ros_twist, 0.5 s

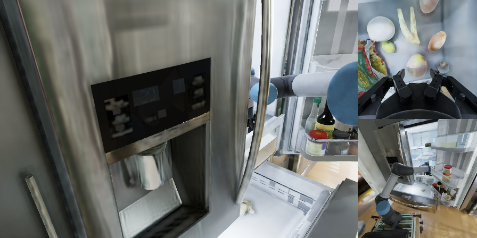R 750 -267 89, -3 -7 -100, -14 -99 7, 74. Camera 276 540 617, 66 -61 -43, -69 -72 -5

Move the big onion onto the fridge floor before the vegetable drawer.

twist: {linear: {x: -0.002, y: -0.001, z: -0.032}, angular: {x: 0.00, y: 0.00, z: -0.02}}
gripper: {position: 0.085}
